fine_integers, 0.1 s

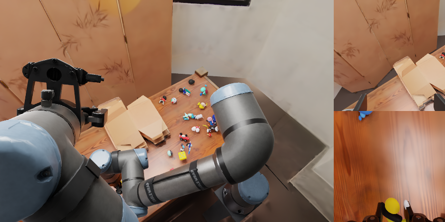R 336 171 86, 0 0 -100, 100 -6 0, 32. L 351 152 664, 72 -14 -68, -42 -86 -28, 87. Camera 19 110 1033, 48 -30 -83, -53 -85 0
33603,17104,8631,-22914,-21486,69,3243,35052,15183,66423,-26947,7900,-12214,8746

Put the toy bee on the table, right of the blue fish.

30250,20466,7676,-22152,-22269,57,0,35066,15190,66416,-26944,7908,-12218,8750
